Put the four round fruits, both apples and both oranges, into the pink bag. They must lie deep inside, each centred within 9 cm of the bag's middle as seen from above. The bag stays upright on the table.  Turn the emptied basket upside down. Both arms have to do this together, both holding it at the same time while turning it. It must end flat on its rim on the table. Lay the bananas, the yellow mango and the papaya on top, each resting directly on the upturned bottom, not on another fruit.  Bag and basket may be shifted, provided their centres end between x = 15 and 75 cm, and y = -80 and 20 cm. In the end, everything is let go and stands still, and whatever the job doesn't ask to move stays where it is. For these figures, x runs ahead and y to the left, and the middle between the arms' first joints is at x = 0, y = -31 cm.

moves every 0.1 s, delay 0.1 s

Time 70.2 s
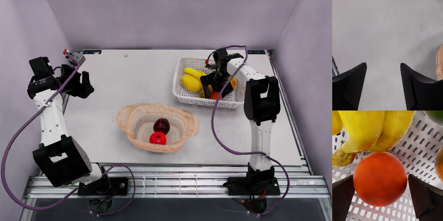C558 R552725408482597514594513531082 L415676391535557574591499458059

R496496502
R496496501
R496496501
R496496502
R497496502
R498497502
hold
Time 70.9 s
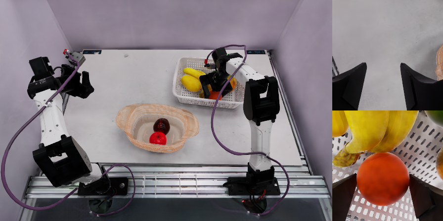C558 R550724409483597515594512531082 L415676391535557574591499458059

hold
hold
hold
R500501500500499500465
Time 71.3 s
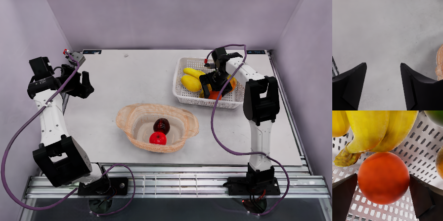C558 R550724409483597515595512531082 L415676391535557574591499458059

R500501500500499500465
R500501500500499500473
R500501500500500500474
R500501500500500500474
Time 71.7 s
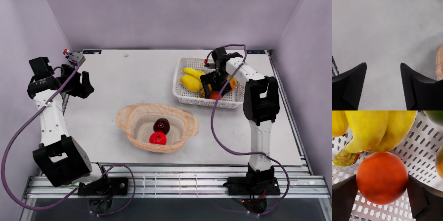C558 R551724409483597515595511530074 L415676391535557574591499458059

R500501500500500500474
R500496500
R501490499
R501480499
R501472498
R500458497500499500490
R500449495
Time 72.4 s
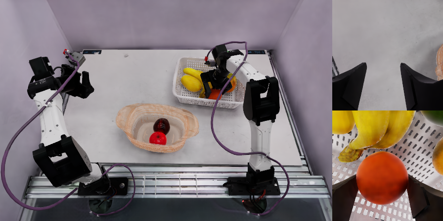C558 R550720409483597515595511530074 L415676391535557574591499458059

R491439493502496500490
R484436490502493499490
R474442477502491498490
R468447468501490497490
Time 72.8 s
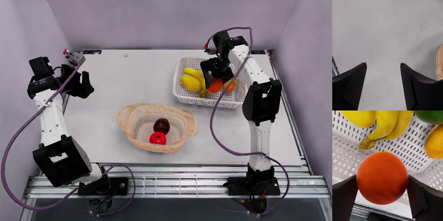C558 R547700411482596522594510534073 L415676391535557574591499458059

R467461456499490495490
R469461451500492495490
R473462454503494496490
R477461458505497498490
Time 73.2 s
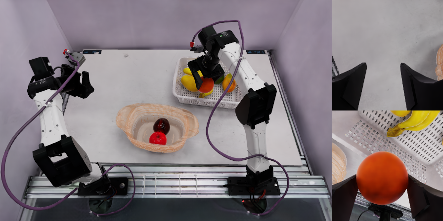C558 R534690401482597519588507546073 L415676391535557574591499458059

R481463464507499499490
R481470466506499499490
R479477466505499498490
R478482466504499498490
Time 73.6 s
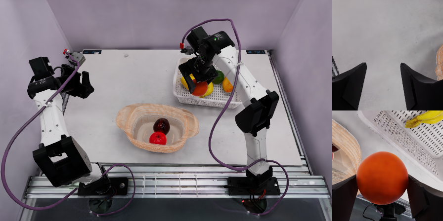C558 R525680390482595524585503552073 L415676391535557574591499458059

R477489466504499497490
R476492466504499497490
R478494467504499497490
R477500468503499496490
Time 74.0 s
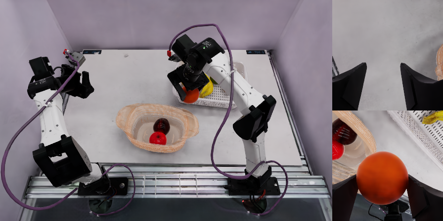C558 R515678379483595525582499557073 L415676391535557574591499458059

R479506469502499495490
R481510470502499494490
R486518470501497493490
R491524471501496492490
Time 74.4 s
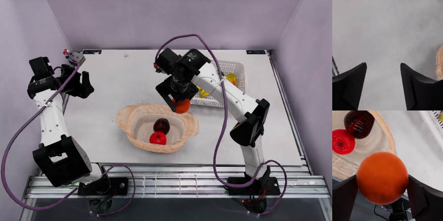C558 R506681368487596525578495562073 L415676391535557574591499458059

R495525475501496492490
R497525480503496494490
R499526484504496497490
R501520490504497498490
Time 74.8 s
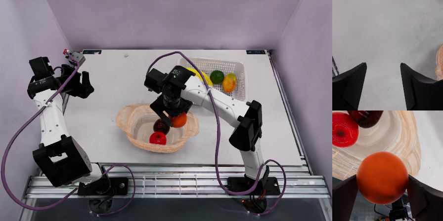C558 R504691358497598520572489568073 L415676391535557574591499458059

R499522497505499501490
R494524503505500503490
R494530504505501503490
R492528505504501503490
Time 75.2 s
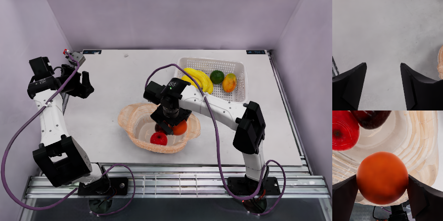C558 R505701355499598520570486570073 L415676391535557574591499458059

R491518506505501504490
R492515506504501504490
R494515505504501503490
R496516503503501501490
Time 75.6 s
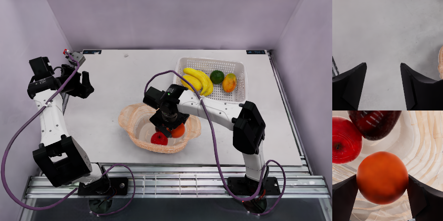C558 R503707356497598521570487570073 L415676391535557574591499458059

R497514502503501501490
R497512502
R499513502
R500513502
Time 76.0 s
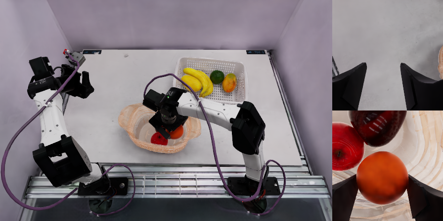C558 R501710356496597522570487571073 L415676391535557574591499458059

R500514502
R500515502
R501513502
R501511502
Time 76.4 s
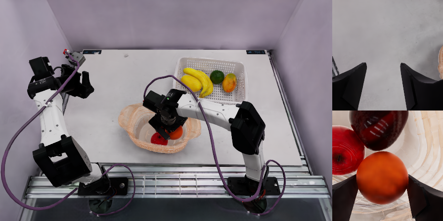C558 R501712356495597523570487571073 L415676391535557574591499458059

R502510501
R503510501501502498490
R503510500500502497490
R503510500500502497490
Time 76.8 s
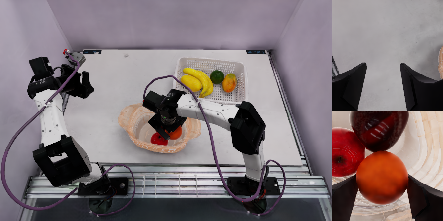C558 R501713357494597523570487570073 L415676391535557574591499458059

R503509500
R503508500
R502506500
R501503500
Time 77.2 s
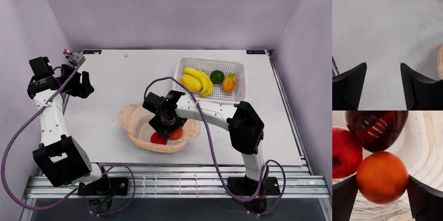C558 R501714357497597524571485569073 L415676391535557574591499458059

hold
hold
R500500500500500501514
R500500500500500501510
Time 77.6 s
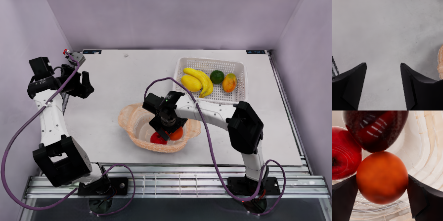C558 R501715357497597524571485569073 L415676391535557574591499458059

R499500500500500501510
R499498500
R499497500
R499497500
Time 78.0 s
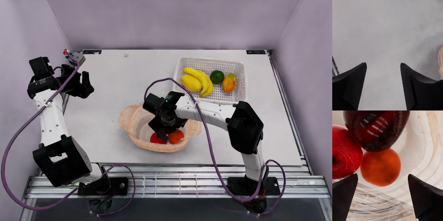C558 R501716357497597524571485569082 L415676391535557574591499458059

R499489499
R498481498
R496467497
R495454496
R497440499501502501500
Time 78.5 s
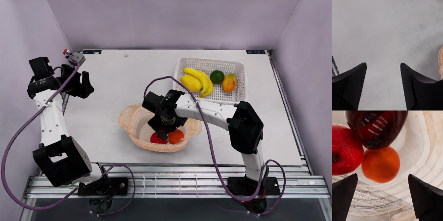C558 R500711357496597524571485569082 L415676391535557574591499458059

R503434500500505500500
R517440513500513500500
R528450524499520500500
R539469532497523499489
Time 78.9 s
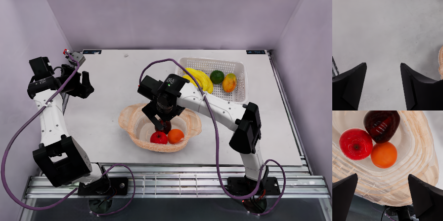C558 R497691360490595529575489565082 L415676391535557574591499458059

R542481537496524500489
R537490532496520501491
R532494529495517503486
R528495530495516505486
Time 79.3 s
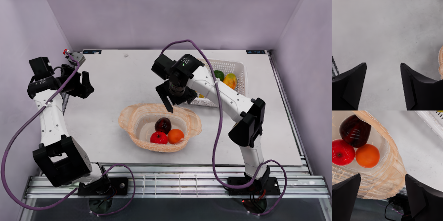C558 R508685372495596529589491545070 L415676391535557574591499458059

R527496533495516507490
R528500534494516507487
R527503533494516507487
R526504533494516508491
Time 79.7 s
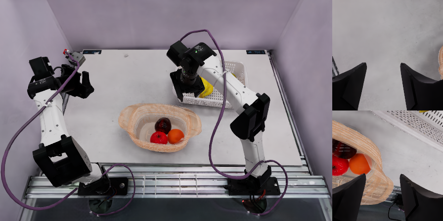C558 R517685383495596526596497529052 L415676391535557574591499458059

R526507532494516508492
R526508531495516509493
R525509530495515509495
R524511531497516510500
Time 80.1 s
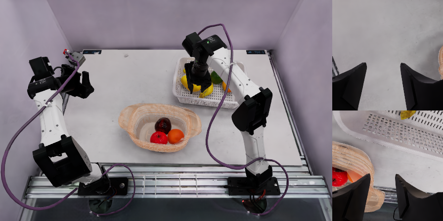C558 R526688393494597522599504512041 L415676391535557574591499458059

R523515532498517511500
R520515530499516511500
R520519528500517511500
R518519527501517510500
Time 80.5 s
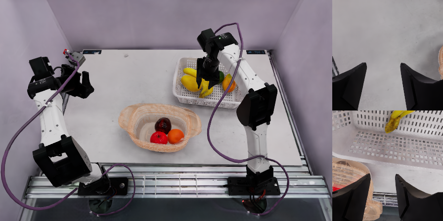C558 R535693402491597521599511494041 L415676391535557574591499458059

R516519526502516510500
R509507521503511508500
R503505517504508507500
R499506513504505506500
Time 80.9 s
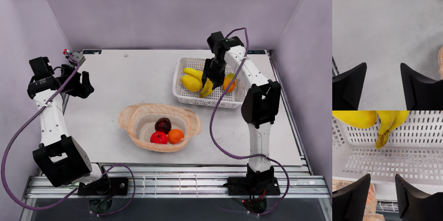C558 R541701408489597521596516479041 L415676391535557574591499458059

R499511510503504505500
R500509508503504504500
R500503510504504504500
R501499510504504504500
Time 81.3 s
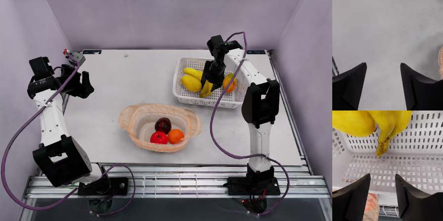C558 R541707409488597521595518475041 L415676391535557574591499458059

R502498509504503504500
R503499508503503504500
R503500507502503504500
R502496506503502504500
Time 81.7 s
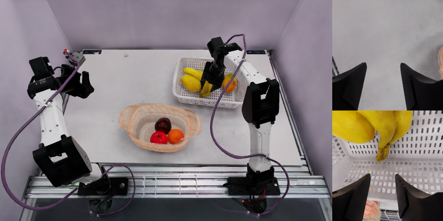C558 R541709410487596523594519473041 L415676391535557574591499458059

R502495505502502503500
R502494503502501503500
R502492503502501503500
R502492503502501502500
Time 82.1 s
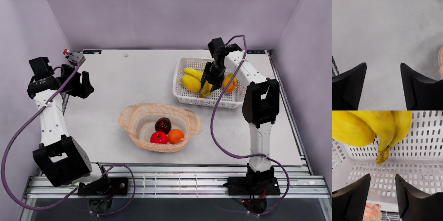C558 R541710411486596524594520472041 L415676391535557574591499458059

R502492502
R502492502
R501492501
R500493501
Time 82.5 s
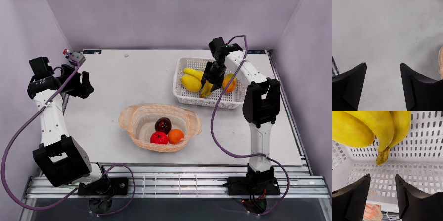C558 R541710412486596524594521471041 L415676391535557574591499458059

R499493501
R499493501
R499494501
R499495501
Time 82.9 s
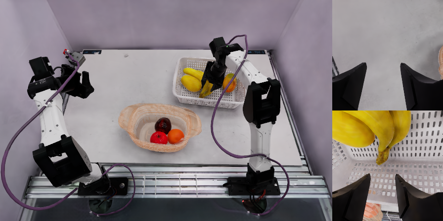C558 R541709412485596524593522471041 L415676391535557574591499458059

R499497501
hold
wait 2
R496513501500506500500
R493526502500513500500
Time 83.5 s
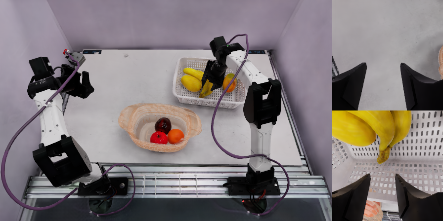C558 R541708412485596525593522471041 L415676391535557574591499458059

R492535502500513500500
R492538502500511499500
R491533505501506499500
R491530506502503499500
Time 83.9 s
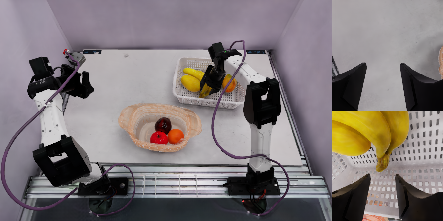C558 R540716412486596526589523461041 L415676391535557574591499458059

R494526504
R496529501499501497500
R496530499498500497500
R496530498497500497500
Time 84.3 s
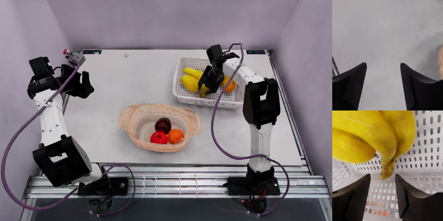C558 R538718414485594530588527460041 L415676391535557574591499458059

R497533496496500496500
R498534495495500496500
R498536494495500496500
R500531493494499496500
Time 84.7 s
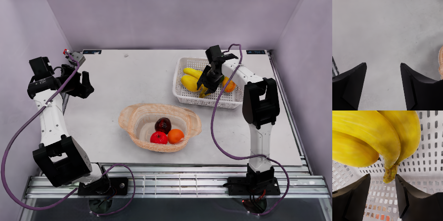C558 R537719415485593532587528460041 L415676391535557574591499458059

R501524492494499496500
R501521493495499496500
R501521493495499496500
R501521493495499496500
R501521493495499496500
R501521493495499496500
R501521493495499496500
R501520493495499496500
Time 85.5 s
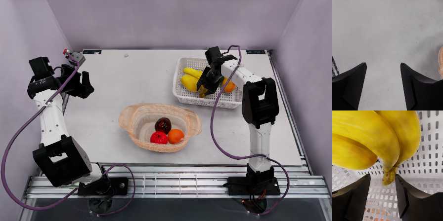C558 R537721415485594531587527460041 L415676391535557574591499458059

R501516493496499497500
R502509495497500498500
R502503496
R502500498
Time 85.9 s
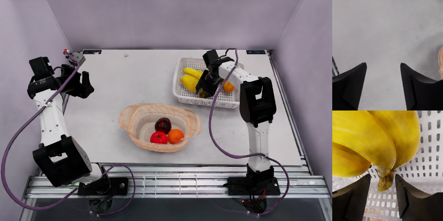C558 R537726414488595528588523459041 L415676391535557574591499458059

R501500498
hold
hold
R500499499500500500460
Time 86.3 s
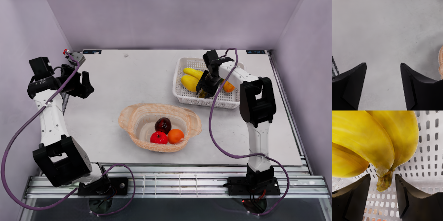C558 R537726414488596527588523459041 L415676391535557574591499458059

R500499500500500500460
R500499501500500500472
R500498501501500500477
R500498501501500500477
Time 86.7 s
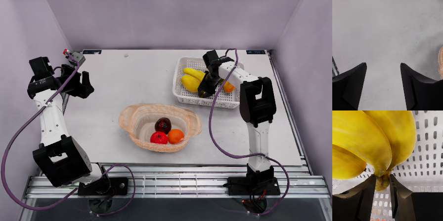C558 R538726413488596527588522459023 L415676391535557574591499458059

R500498501501500500477
R500498501
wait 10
R499493500
R499488498
R498477496
R497467494
R496450492
R495435493502501501490
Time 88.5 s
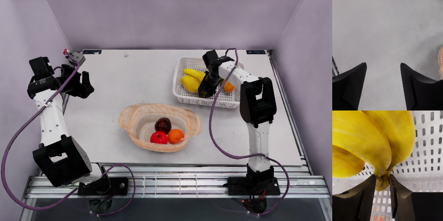C558 R538724411490596525589520459022 L415676391535557574591499458059

R501422492502503499490
R507418487502506497490
R515426471500509494490
R520438454498511492490
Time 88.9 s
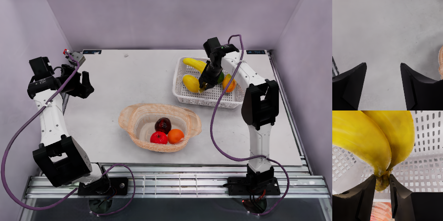C558 R537705411492595530588521458022 L415676391535557574591499458059

R520457444496511492490
R517470443497510493490
R516484446497510494490
R514493450497510494490
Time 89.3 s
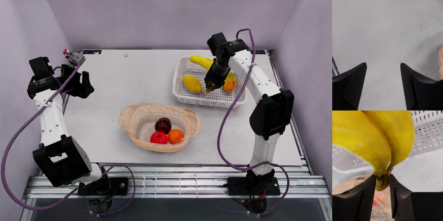C558 R542691397501595530586515451022 L415676391535557574591499458059

R513496453499510495490
R512496455500510496490
R512497455500510496490
R512497457501510497490
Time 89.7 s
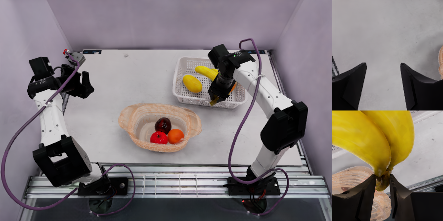C558 R545690381508596528583509445022 L415676391535557574591499458059

R512500457500509496490
R512505456499509496490
R512507456498509496490
R513509456497509496490
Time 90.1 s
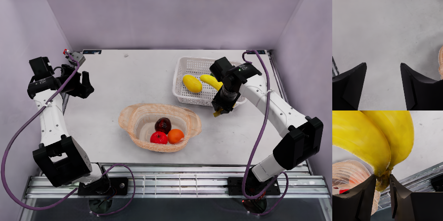C558 R548691367512595528580508441022 L415676391535557574591499458059

R513512457496508496490
R513514457494507496490
R512517457493506495490
R512520458491505495490
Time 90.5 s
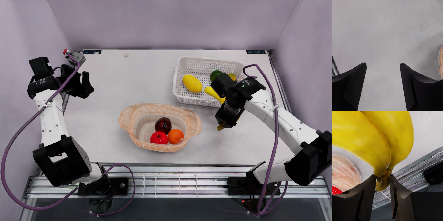C558 R551694353515596525578504437022 L415676391535557574591499458059

R512523459489504494490
R512525460488503494490
R512531470484501492490
R512537480480498491490
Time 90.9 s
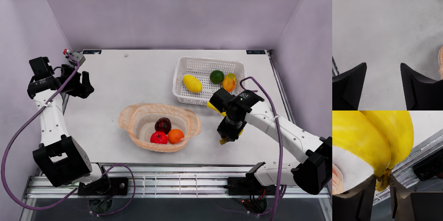C558 R554702342519596518577496437022 L415676391535557574591499458059

R508528490483498493490
R506530504485497494490
R505527513489497496490
R505526516490497496490
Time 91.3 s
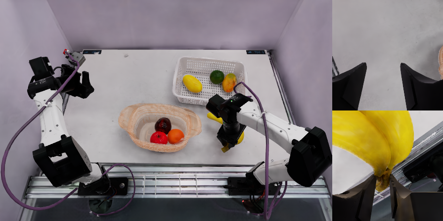C558 R556711340527596505578482440022 L415676391535557574591499458059

R506527509492497497490
R505523503495497499490
R506521498496498499490
R506517498497500499490
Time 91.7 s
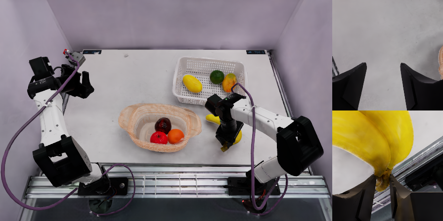C558 R557719343529596501579477443022 L415676391535557574591499458059

R504511499
R504510499497501499490
R505509498497501499490
R506511497496501498490
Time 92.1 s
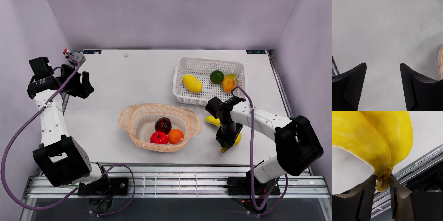C558 R558723343528596502580478444022 L415676391535557574591499458059

R506511496496501498490
R506511497496501498490
R505510497496501498490
R505507498496501498490
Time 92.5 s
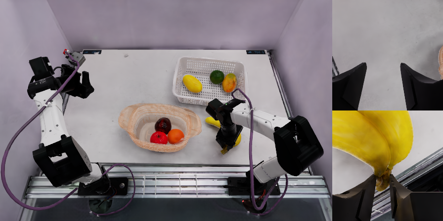C558 R558725343528596502580478444022 L415676391535557574591499458059

R504505498496501498490
R504504498496501498490
R505503497495501498490
R505503496495501498490
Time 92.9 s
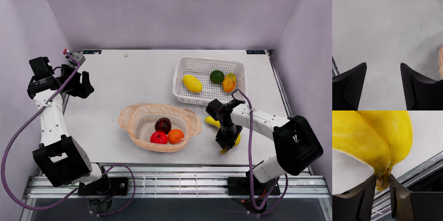C558 R558726343528596503580479444021 L415676391535557574591499458059

R505502496495501498490
R503500496497501498490
R502499497
R501498497
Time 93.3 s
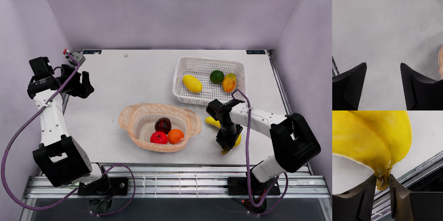C558 R559727343529596500579476444021 L415676391535557574591499458059

R501498497
R501498497
R500498499
R498499501
